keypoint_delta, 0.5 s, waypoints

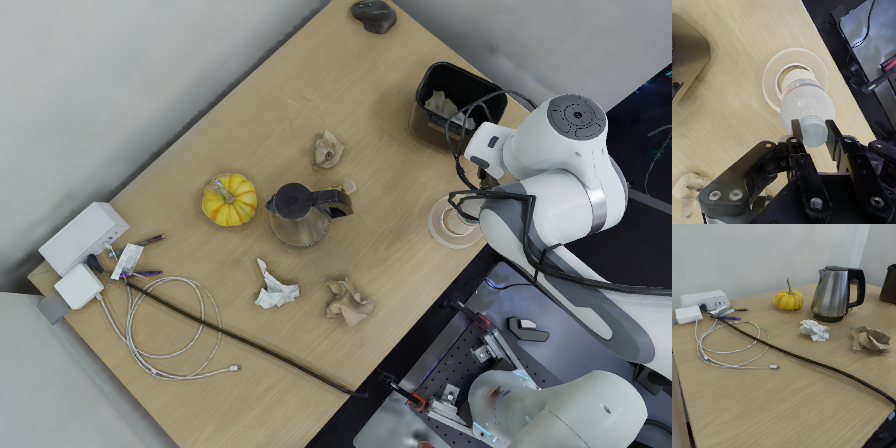R 292 843 236, 2 100 -1, 23 -2 -97, 27. Camera 1069, 0 98 22, 100 0 0

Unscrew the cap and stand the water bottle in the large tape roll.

R502521500502499478489501531
